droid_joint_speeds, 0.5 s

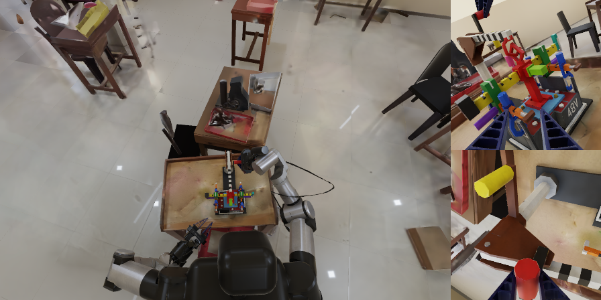R joints -71 -29 18 -77 -52 88 32, 566 -56 299, 43 31 -85, -89 0 -46, 21. L joints -29 68 -98 -109 -110 65 -36, 285 119 169, 70 -71 5, -65 -66 -38, 32. Camera 51 19 1338, 50 -1 -87, -4 -100 -2

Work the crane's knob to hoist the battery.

[0.09, -0.02, 0.00, -0.19, 0.01, 0.05, 0.08, 0.82, 0.00, 0.00, 0.00, 0.00, 0.00, 0.00, 0.00, 0.68]
